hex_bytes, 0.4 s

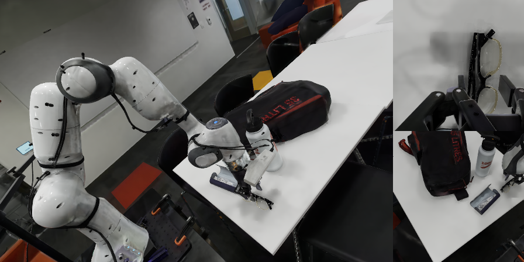R -95 639 560, 1 100 -1, -72 -1 -70, 43. Camera 681, -24 44 86, 88 48 0

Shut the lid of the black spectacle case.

4526FE6638097EE805000
